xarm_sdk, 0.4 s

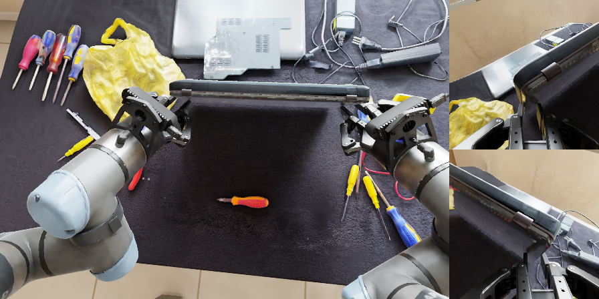R 534 -154 141, 75 35 -56, 55 -80 23, 24. L 522 178 144, 78 -29 -56, -48 -84 -24, 25. Camera 257 38 702, 30 7 -95, 10 -99 -4
right.set_servo_cartesian([534.0, -153.8, 141.3, 157.3, -52.7, 52.5])
right.set_gripper_position(237)
left.set_servo_cartesian([521.6, 178.1, 143.6, -157.1, -52.6, -48.4])
left.set_gripper_position(247)

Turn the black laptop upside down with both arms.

right.set_servo_cartesian([528.1, -149.4, 136.7, 150.6, -56.0, 58.7])
right.set_gripper_position(57)
left.set_servo_cartesian([516.6, 174.6, 138.2, -150.2, -55.9, -54.5])
left.set_gripper_position(54)
